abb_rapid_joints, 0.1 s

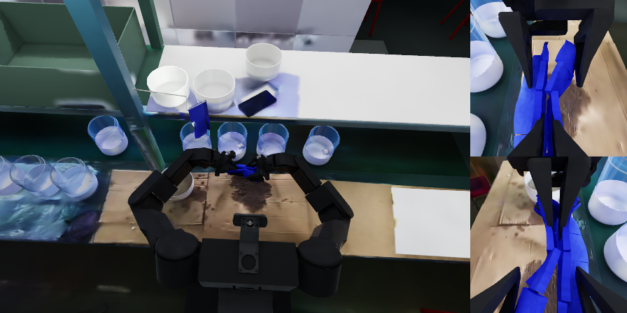R joints -47 26 47 -83 -65 52 54, 436 -5 196, -3 82 -57, 100 3 0, 58. L joints 50 -33 -52 83 66 -53 -48, 443 50 198, 1 -82 -57, -100 -1 0, 7. Camera -146 40 1254, 53 2 -85, 5 -100 2
T_ROB_R: MoveAbsJ [-47.4,25.7,47.4,-82.7,-64.5,52.0,53.8], vmax, fine, tool0;
T_ROB_R: g_MoveTo 57.7;
T_ROB_L: MoveAbsJ [50.4,-32.5,-51.8,82.8,65.8,-52.6,-47.9], vmax, fine, tool0;
T_ROB_L: g_MoveTo 7.1;

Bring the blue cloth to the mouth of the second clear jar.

T_ROB_R: MoveAbsJ [-47.3,25.4,47.0,-82.1,-63.2,51.1,53.5], vmax, fine, tool0;
T_ROB_R: g_MoveTo 59.0;
T_ROB_L: MoveAbsJ [50.4,-32.5,-51.8,82.8,65.8,-52.6,-48.0], vmax, fine, tool0;
T_ROB_L: g_MoveTo 0.0;
